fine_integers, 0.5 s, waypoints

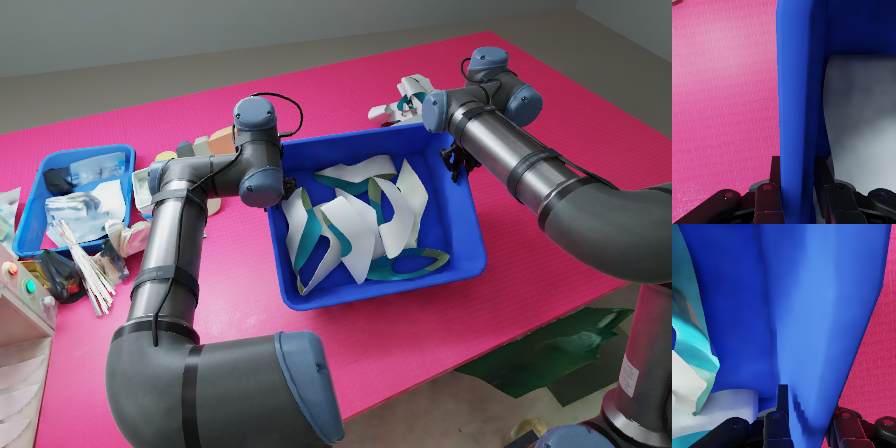R 612 -545 245, -6 1 -100, -25 -97 0, 23. L 738 -67 240, 22 -5 -97, -25 -97 0, 24. Camera 48 98 943, 60 -30 -74, -45 -90 0
61198,-54492,24490,-31086,4022,994,2266,73806,-6682,24031,30714,-3952,3469,2354

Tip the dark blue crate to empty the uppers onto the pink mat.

62946,-57320,25514,-31260,3308,-120,0,73227,-9086,25178,30622,-3259,4717,0
